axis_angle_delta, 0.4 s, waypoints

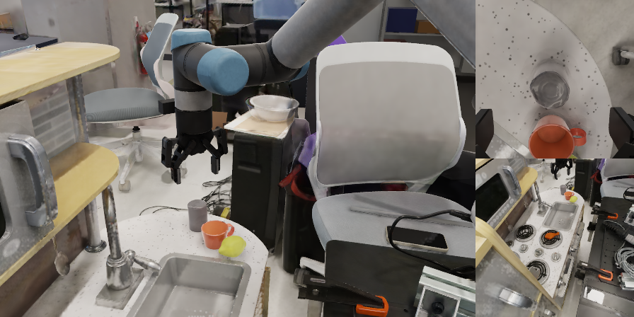R 643 -450 133, 0 1 -100, -67 -74 -1, 85. Camera 348 299 527, 24 -88 -40, -97 -26 0

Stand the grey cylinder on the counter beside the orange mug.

done
